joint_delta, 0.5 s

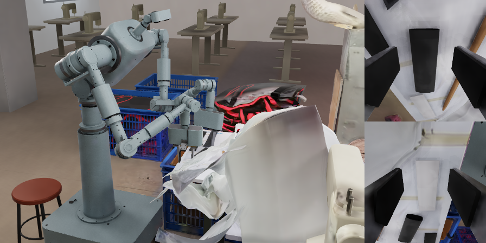R joints -15 80 44 -103 36 108 139, 355 -95 48, -2 14 -99, -99 -11 0, 54. L joints -143 -109 129 -105 4 119 -117, 390 115 48, -3 -13 -99, 98 -22 0, 62. Camera 902 -1682 850, -32 88 -34, 94 34 0

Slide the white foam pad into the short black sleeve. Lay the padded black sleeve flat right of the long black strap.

R482491490517488464489494 L498551535517450452450499
